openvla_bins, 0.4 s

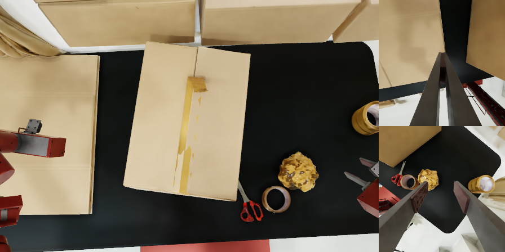R 440 113 957, -26 -20 95, 75 -65 7, 48. L -358 43 944, 9 5 99, 99 13 -9, 0. Camera 1221, 0 -20 -98

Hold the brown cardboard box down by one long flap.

127 129 128 128 128 126 129 141 116 131 133 137 132 0
